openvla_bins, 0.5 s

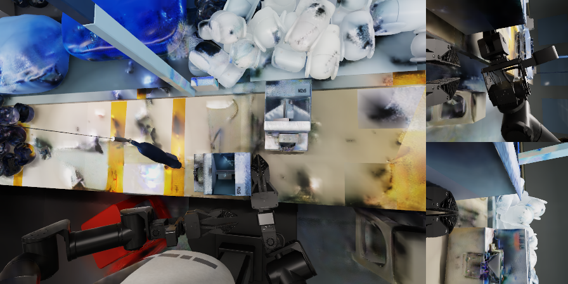R 149 52 805, -8 -94 32, 97 -15 -20, 0. L 71 258 816, 99 -12 -4, 12 99 -4, 18. Camera 849, -27 -7 -96

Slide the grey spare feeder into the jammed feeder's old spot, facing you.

154 128 117 130 132 135 134 128 128 128 128 128 128 51
